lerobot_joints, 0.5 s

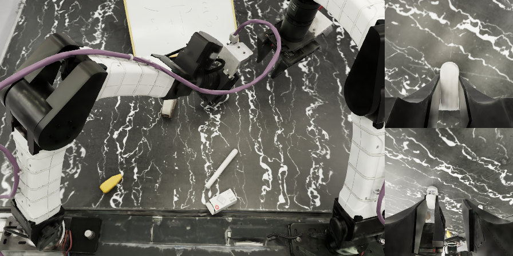R joints 14 123 112 -77 -1 67, 389 -176 110, 3 2 -100, -80 -59 -3, 50. L joints -44 117 73 1 8 7, 358 -62 33, 43 -60 -68, -82 -57 -1, 22. Camera -108 7 707, 47 0 -88, 2 -100 1
{"right_j1.pos": 13.5, "right_j2.pos": 122.8, "right_j3.pos": 111.7, "right_j4.pos": -77.2, "right_j5.pos": -0.9, "right_j6.pos": 67.4, "right_grip.pos": 56, "left_j1.pos": -43.7, "left_j2.pos": 117.4, "left_j3.pos": 72.8, "left_j4.pos": 1.5, "left_j5.pos": 8.3, "left_j6.pos": 7.5, "left_grip.pos": 24}

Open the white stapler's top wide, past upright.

{"right_j1.pos": 16.6, "right_j2.pos": 130.5, "right_j3.pos": 117.3, "right_j4.pos": -79.5, "right_j5.pos": -8.4, "right_j6.pos": 70.5, "right_grip.pos": 56, "left_j1.pos": -44.0, "left_j2.pos": 118.8, "left_j3.pos": 72.1, "left_j4.pos": 6.4, "left_j5.pos": 7.2, "left_j6.pos": 6.8, "left_grip.pos": 18}
